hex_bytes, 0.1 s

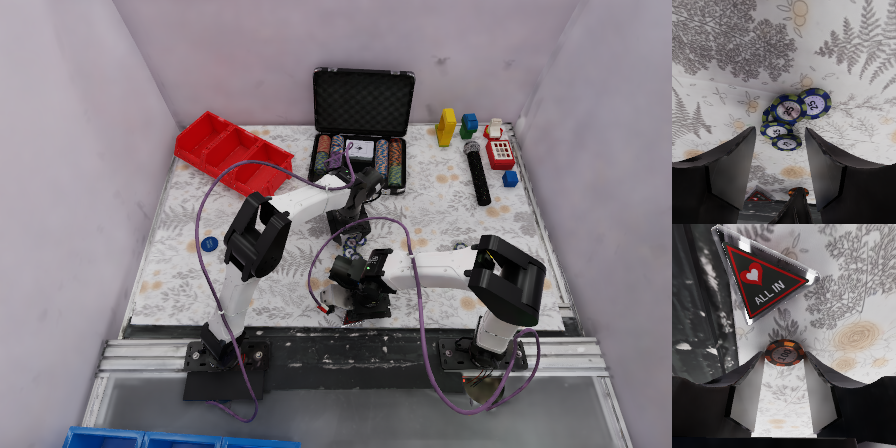R 85 921 299, -9 100 -1, -14 0 99, 38. L 17 893 488, -5 98 20, 97 0 23, 50. Camera 935, -2 86 51, 100 2 0

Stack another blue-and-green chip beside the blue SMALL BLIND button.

800800800800800800B3880C80D8267D980A8DD73B
